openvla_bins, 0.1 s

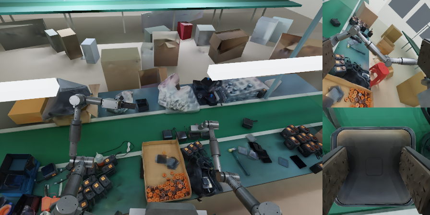R 298 212 1470, -8 31 95, 100 -1 8, 47. L -164 -7 971, 98 14 12, 10 11 -99, 78. Camera 1252, 3 -70 -71

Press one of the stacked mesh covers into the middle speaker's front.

126 124 127 128 128 128 152 128 128 128 128 128 128 254
